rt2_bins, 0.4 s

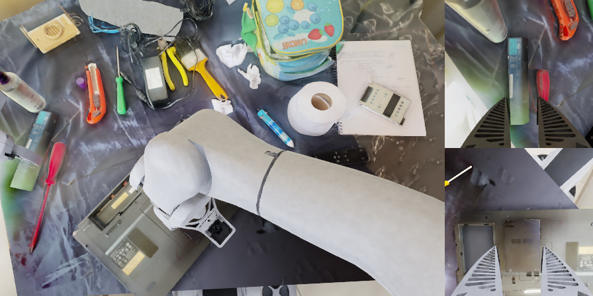R 448 68 82, 2 1 -100, -72 69 -1, 86. L 573 448 57, -1 0 -100, -23 -97 0, 56. Camera 378 29 781, 28 -5 -96, -3 -100 4

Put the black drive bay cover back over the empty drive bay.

0 128 129 128 127 128 128 68 127 128 128 128 129 128 134
